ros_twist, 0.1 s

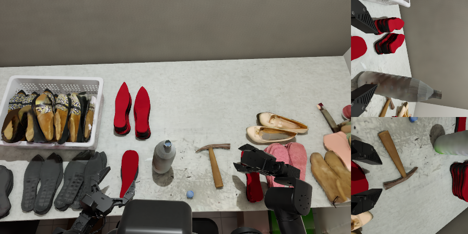R 365 -303 126, 37 39 -84, 91 -33 25, 58. L 283 160 158, 87 -42 -24, -44 -90 -1, 108. Camera 67 -48 1188, 41 1 -91, 3 -100 0

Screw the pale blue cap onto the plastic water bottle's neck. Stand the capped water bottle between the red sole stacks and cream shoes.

right_twist: {linear: {x: -0.036, y: 0.048, z: -0.010}, angular: {x: -0.07, y: 0.01, z: 0.24}}
right_gripper: {position: 0.058}
left_twist: {linear: {x: 0.016, y: -0.019, z: 0.015}, angular: {x: -0.01, y: -0.06, z: -0.10}}
left_gripper: {position: 0.108}
